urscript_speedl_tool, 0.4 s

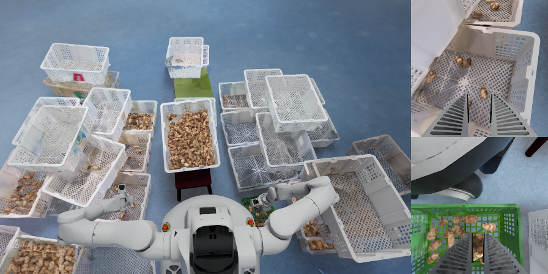R 339 1502 385, -16 99 -1, -18 -1 98, 20. L -532 1423 434, -24 91 34, 96 17 21, 41. Camera 1659, 0 84 54, 100 0 0

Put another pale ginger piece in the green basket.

speedl(in_tool([-0.039, -0.012, 0.128, 0.01, 0.00, 0.00]), a=5) # right
rq_move(255) # right
speedl(in_tool([0.000, 0.000, 0.000, 0.00, 0.00, 0.00]), a=5) # left
rq_move(164) # left
